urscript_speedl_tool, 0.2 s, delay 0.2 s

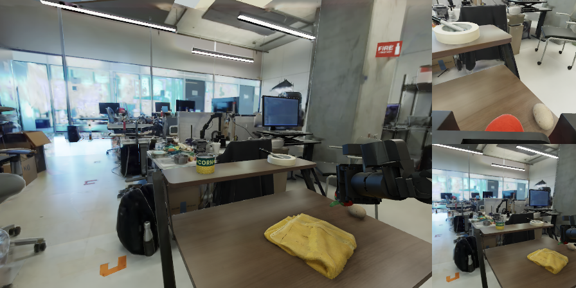R 389 245 523, 12 34 93, 99 -4 -11, 40. Camera 342, 1 18 98, 100 -3 0

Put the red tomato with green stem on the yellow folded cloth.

speedl(in_tool([-0.014, -0.098, -0.041, 0.38, -0.05, -0.12]), a=5)
rq_move(133)
